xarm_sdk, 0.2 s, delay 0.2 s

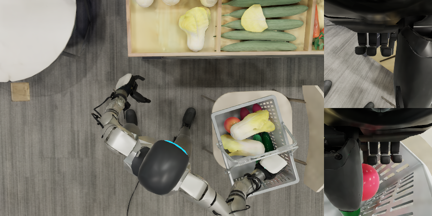R 177 -446 294, 9 -10 -99, 99 -12 10, 70, tips -60 64 185, -65 149 191, -53 90 120, -71 98 115, -89 105 108. L 154 192 154, 36 -70 -61, -59 -68 43, 107, tips -27 -42 191, -29 -165 198, -30 -90 129, -51 -94 125, -70 -101 123. Camera 232 105 1731, -7 -2 -100, 54 -84 -2
right.set_servo_cartesian([177.2, -445.8, 294.4, 174.4, 5.0, 82.4])
right.set_gripper_position(571)
right.move_thumb(-59.7, 64.2, 184.6)
right.move_index(-64.5, 149.3, 190.6)
right.move_middle(-52.9, 90.1, 120.1)
right.move_ring(-70.8, 98.0, 114.8)
right.move_little(-89.0, 104.6, 107.7)
left.set_servo_cartesian([154.3, 191.9, 153.9, 144.7, -41.3, -15.8])
left.set_gripper_position(850)
left.move_thumb(-27.3, -42.0, 190.8)
left.move_index(-29.5, -165.4, 198.3)
left.move_middle(-30.1, -90.0, 129.1)
left.move_ring(-50.9, -94.0, 124.6)
left.move_little(-69.7, -100.6, 123.0)

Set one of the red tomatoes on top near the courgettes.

right.set_servo_cartesian([178.4, -447.3, 290.5, 174.4, 5.8, 83.4])
right.set_gripper_position(191)
right.move_thumb(-59.8, 63.9, 184.6)
right.move_index(-64.5, 149.5, 190.7)
left.set_servo_cartesian([154.4, 191.9, 153.9, 144.8, -41.4, -15.8])
